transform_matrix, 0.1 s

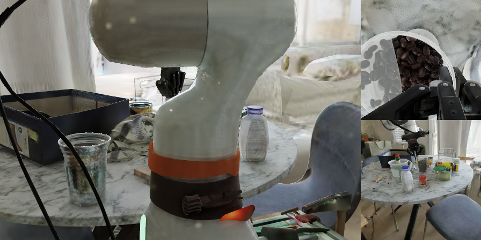R 606 -202 108, 8 -10 -99, -62 77 -13, 4. Camera -474 213 353, 90 -36 -25, -38 -93 0
matrix: -0.778 -0.623 0.084 0.606 -0.628 0.772 -0.099 -0.202 -0.003 -0.130 -0.992 0.108; gripper: 0.004

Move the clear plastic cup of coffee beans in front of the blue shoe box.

matrix: -0.778 -0.623 0.083 0.604 -0.629 0.771 -0.101 -0.202 -0.001 -0.131 -0.991 0.141; gripper: 0.000
